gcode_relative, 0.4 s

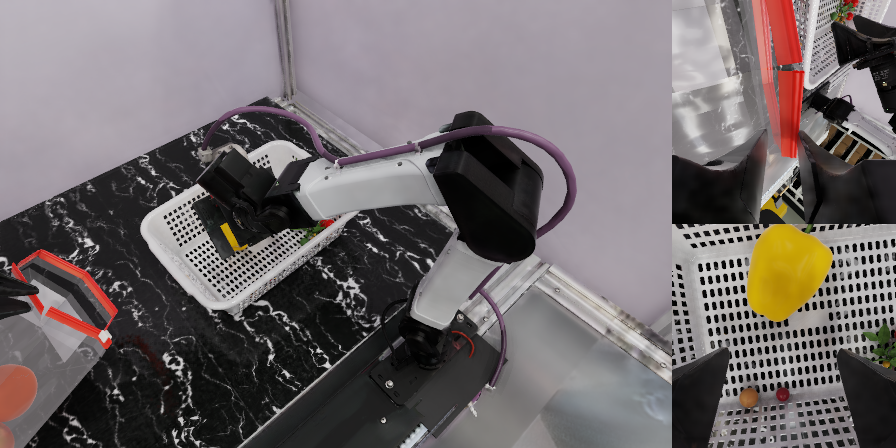R 340 -193 106, 73 -7 -68, -8 -100 2, 87. L 363 124 206, 5 -74 -67, 6 -66 74, 25. Camera -126 2 698, 48 -42 -77, -66 -75 0

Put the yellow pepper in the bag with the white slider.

T1 G91 G1 X15.5 Y14.6 Z-6.1 A1.7 B-1.0 C-8.2 S87.9
T2 G91 G1 X0.0 Y0.0 Z0.0 A0.0 B0.0 C0.0 S0.0
